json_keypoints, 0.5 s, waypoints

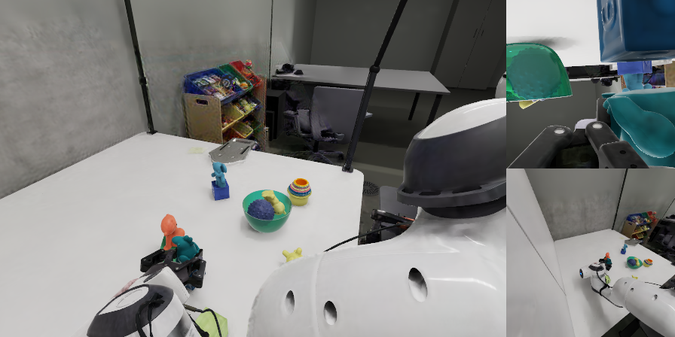R 618 140 93, 16 -93 -32, 99 14 8, 49. Camera 318 479 571, 33 -80 -50, -93 -38 0
{"arm": {"points": [599.0, 252.5, 132.1, 583.9, 135.8, 90.5, 651.7, 145.2, 96.3]}}

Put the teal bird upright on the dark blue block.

{"arm": {"points": [604.0, 251.9, 133.2, 606.8, 138.6, 91.2, 635.7, 142.4, 93.1]}}
